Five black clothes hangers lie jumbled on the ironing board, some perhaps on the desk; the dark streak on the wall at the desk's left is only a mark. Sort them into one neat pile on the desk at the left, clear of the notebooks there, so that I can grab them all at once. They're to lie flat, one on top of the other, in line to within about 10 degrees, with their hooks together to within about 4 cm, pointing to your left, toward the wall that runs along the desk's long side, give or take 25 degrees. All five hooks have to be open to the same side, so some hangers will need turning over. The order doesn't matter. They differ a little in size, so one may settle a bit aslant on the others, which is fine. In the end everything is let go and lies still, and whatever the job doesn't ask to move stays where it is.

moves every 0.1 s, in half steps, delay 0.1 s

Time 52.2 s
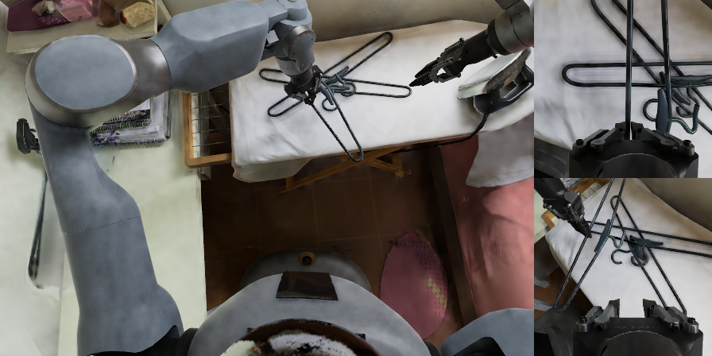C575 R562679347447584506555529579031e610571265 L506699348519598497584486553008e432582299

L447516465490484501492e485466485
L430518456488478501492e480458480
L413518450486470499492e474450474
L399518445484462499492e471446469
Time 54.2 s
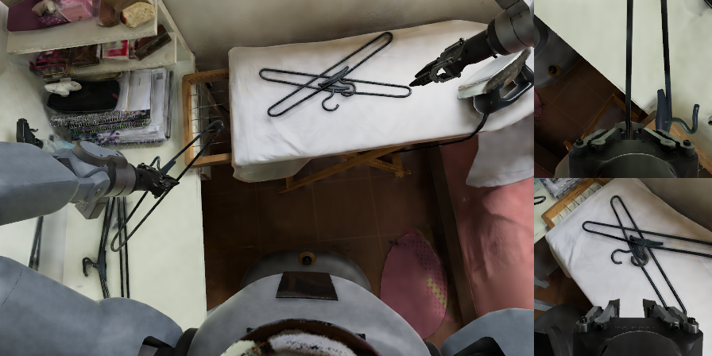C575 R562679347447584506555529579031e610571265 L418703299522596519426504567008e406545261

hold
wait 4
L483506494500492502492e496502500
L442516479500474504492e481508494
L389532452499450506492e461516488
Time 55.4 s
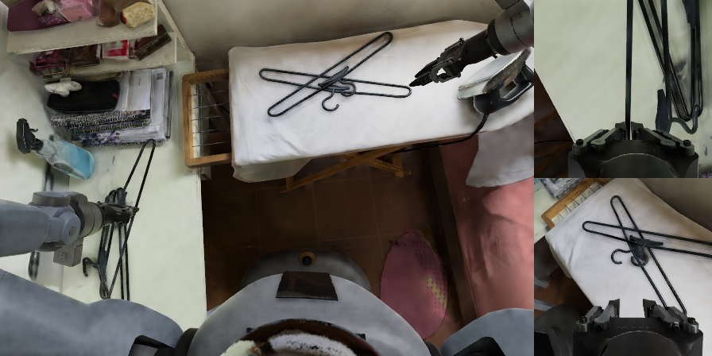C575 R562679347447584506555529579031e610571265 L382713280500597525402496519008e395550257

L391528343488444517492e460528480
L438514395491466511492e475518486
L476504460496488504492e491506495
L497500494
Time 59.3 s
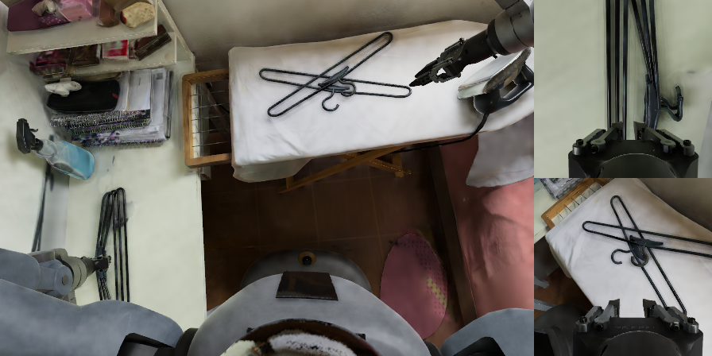C575 R562679347447584506555529579031e610571265 L364720251482597517402484486016e384558253

L504478498
L502490498
hold
hold
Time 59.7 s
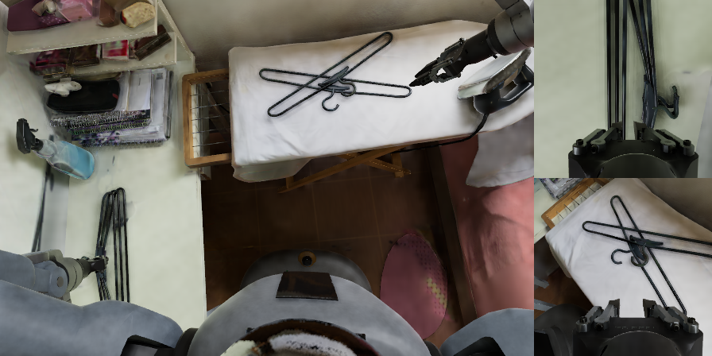C575 R562679347447584506555529579031e610571265 L364716251482597516402484486016e388554253

hold
R498500500500498500500e498502504
R496506504502492496500e493504511
R493514511505484489500e486506521
R487518515506476483500e478506528
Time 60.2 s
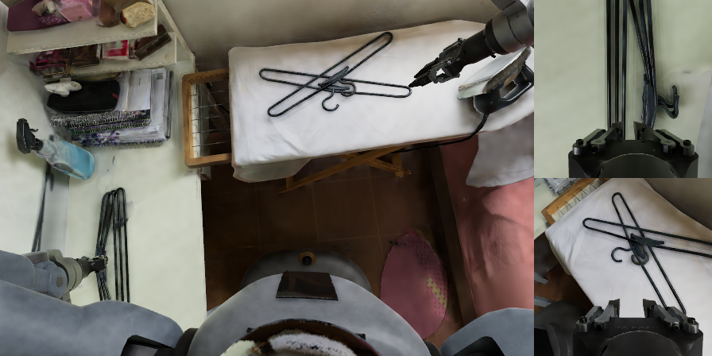C575 R562680348449586505552527581031e609572266 L364716251482597517402484486016e388554253

R484522520508470479500e471510535
R478526528510466477500e466514541
R473528533512460475500e462518546
R465530537514456475500e456522548
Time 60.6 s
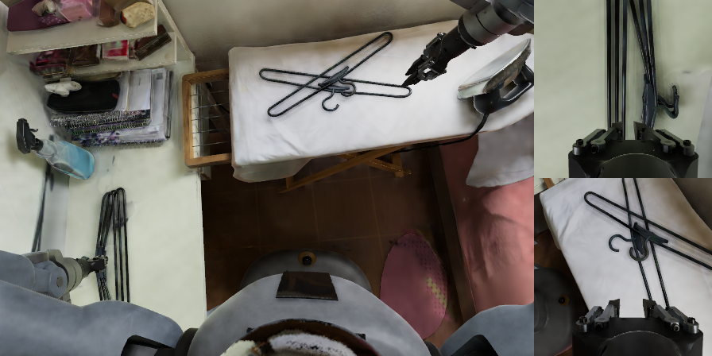C575 R559685352463593500535514593031e603574274 L364716251482597517402484486016e388554253

R460530544514456475500e452526549
R454532546514454475500e450532551
R446530549516454474500e448536549
R438528550516454476500e446538545
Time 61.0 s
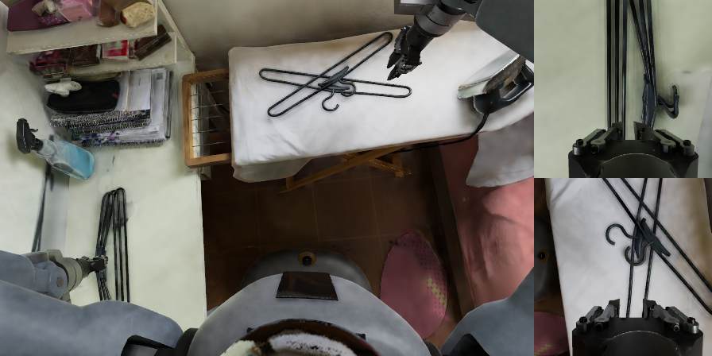C575 R552692361483599501503499600031e593580284 L364716251482597517402484486016e388554253

R432526550514456479500e444542543
R430526549514460481500e445544539
R430522545515462485500e449544533
R431520538513466487500e452542528
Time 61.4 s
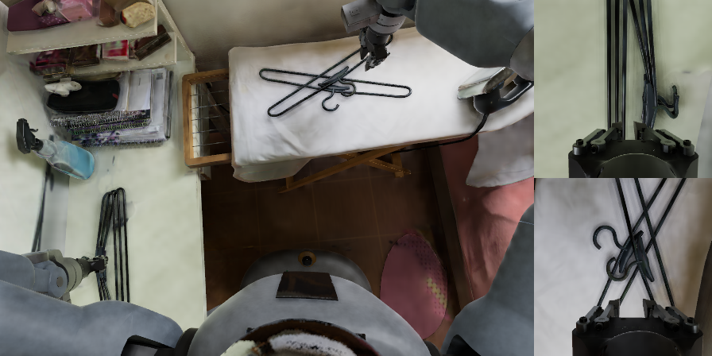C575 R539697371498599510470490595031e582588292 L364716251482597517402484486016e388554253

R437516534511472487500e454540524
R440514528509476489500e460536520
R452510523507480493500e467528515
R465508515506486495500e477520510
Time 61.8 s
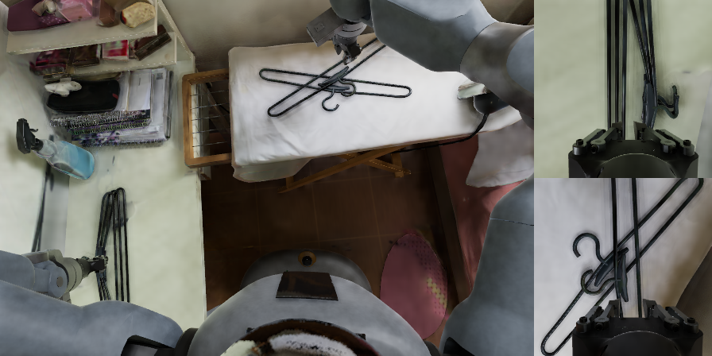C575 R527700378504598518450486586031e574595296 L364716251482597517402484486016e388554253

R481504510504494496500e486514505
R492502503e494508503
hold
hold
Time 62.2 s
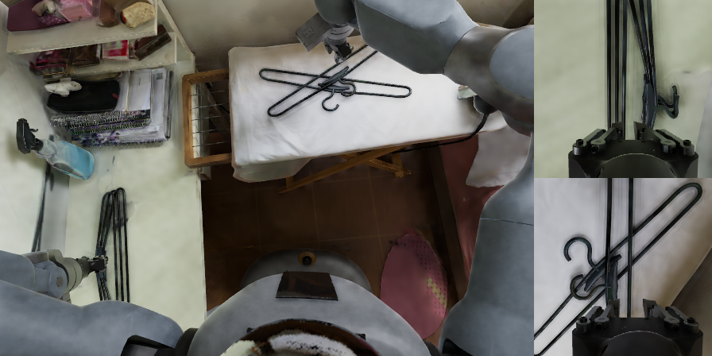C575 R523701380505598521446485583031e571597298 L364716251482597517402484486016e388554253

hold
hold
R505526506500500500490
R505552510500500500490
R503564508498500500493
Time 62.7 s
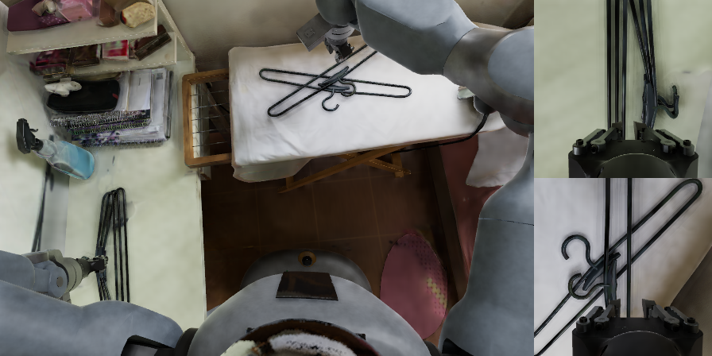C575 R523704381505598521446485583026e571599298 L364716251482597517402484486016e388554253

R501560510
R503546512
R503536508
R503524506e498528500
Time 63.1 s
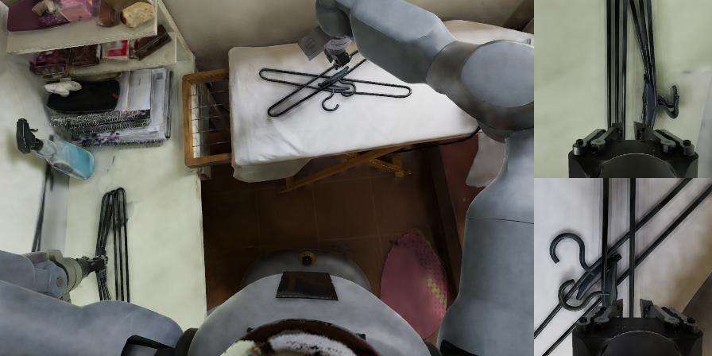C575 R524715382505598520447486583023e568606299 L364716251482597517402484486016e388554253

R500518504e500526500
R498512500
R500508502
hold
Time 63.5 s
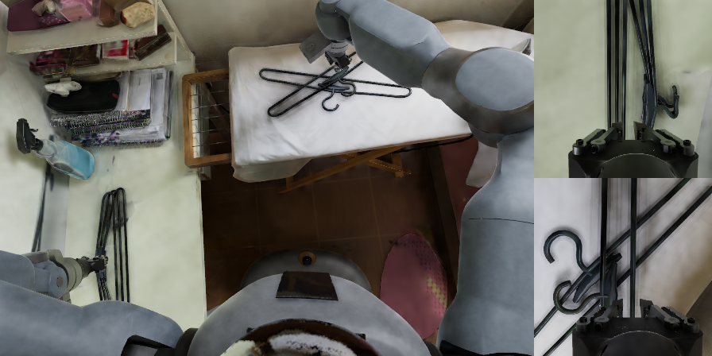C575 R524718383506598520447486583023e567610299 L364716251482597517402484486016e388554253

R496502500
R496500500502498500478
R496500500502498500478
R498500498500500500487
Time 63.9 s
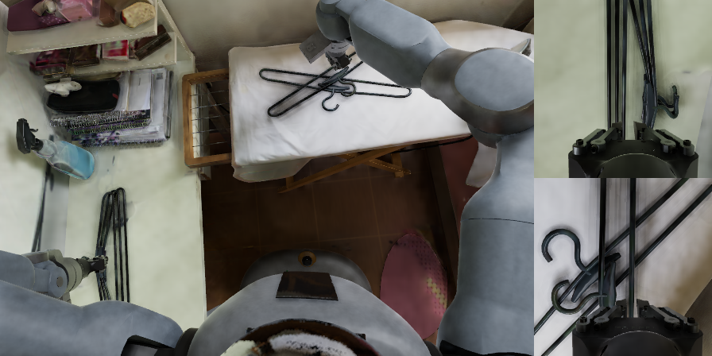C575 R524718384505598521446485583010e567610299 L364716251482597517402484486016e388554253

R500500500500500500494
R500500500500500500494
R500498500500500500494
R500494500
R500488500
R500472500
R500462502
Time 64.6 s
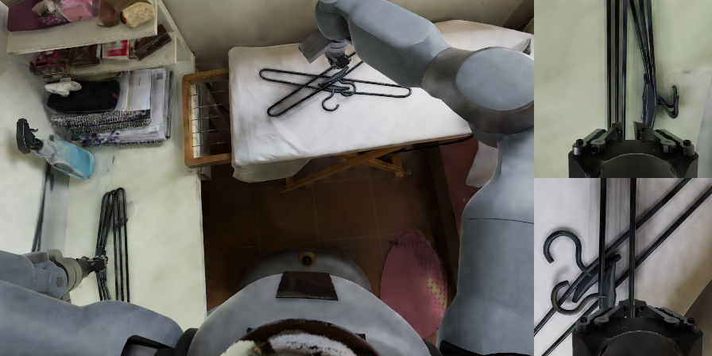C575 R524717383506598520446486583007e567609299 L364716251482597517402484486016e388554253

R498446504
R498436500
R498434502e518478494
R498442502e514484497
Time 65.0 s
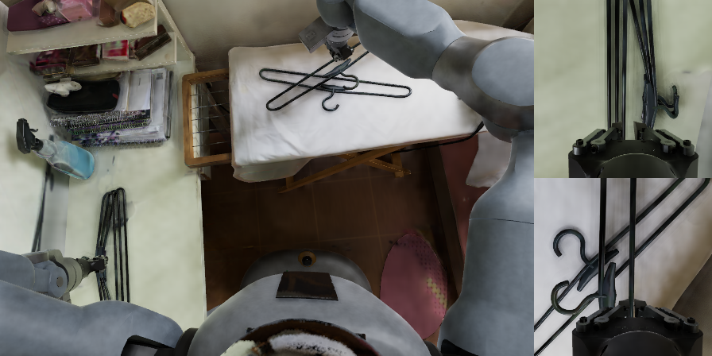C575 R524708383506598520446486583007e569604299 L364716251482597517402484486016e388554253

R496470500
R496488500
hold
hold
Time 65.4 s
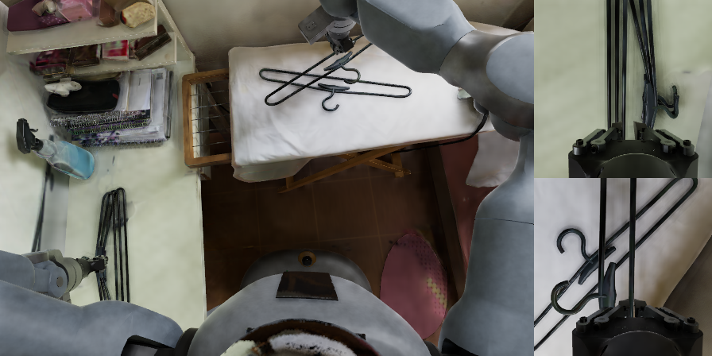C575 R524701384506598521446485583007e571602298 L364716251482597517402484486016e388554253

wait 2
R490500497500496504494e506500499
R465504491503484514494e524504494
R428504477507470528494e547508488
R391496452508460541494e566512480
R356474421511452555494e582514470
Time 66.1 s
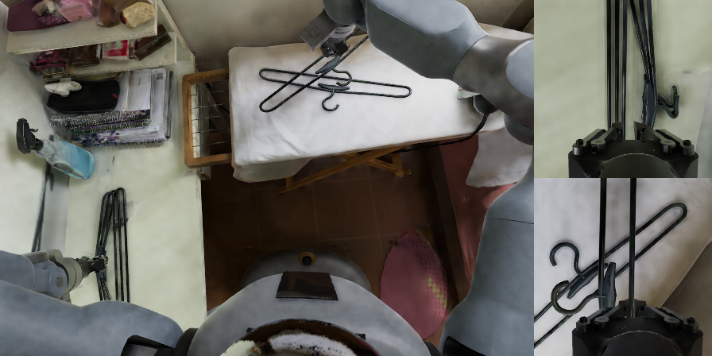C575 R514701381488596524438474574007e578603296 L364716251482597517402484486016e388554253

R333434389512446569494e593516459
R330390353511446575494e594518453
R346350329511448579494e591516445
R370322311511452577494e585514442
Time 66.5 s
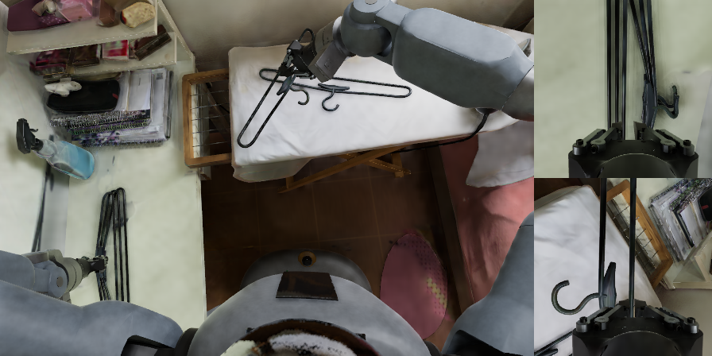C575 R481683359435574519439435545007e596606288 L364716251482597517402484486016e388554253

R408316308507458572494e575512443
R441330321504462562494e559510448
R471368358502472546494e544508460
R488420411500484526494e526504474
